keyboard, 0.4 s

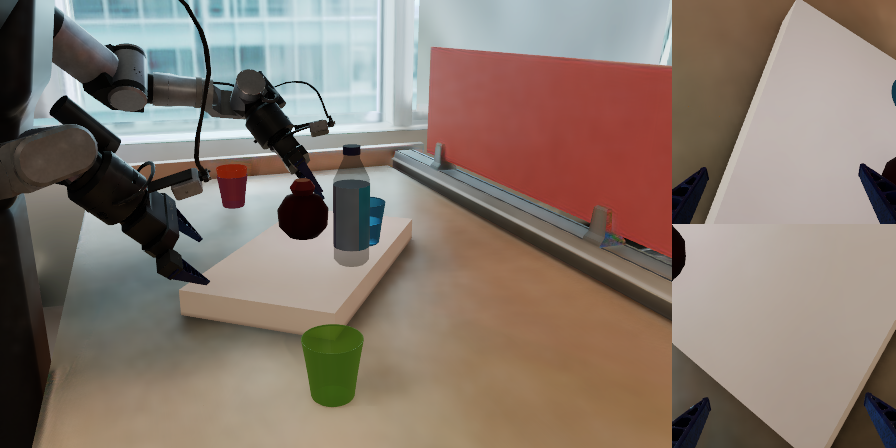R -221 371 978, 60 66 44, 26 36 -89, 103. L -36 374 1393, 64 70 -32, -1 -41 -91, 103. Camera 467, 0 31 95, 100 1 0

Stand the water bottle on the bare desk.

R> d102 r37 w39 k6 q5 l15
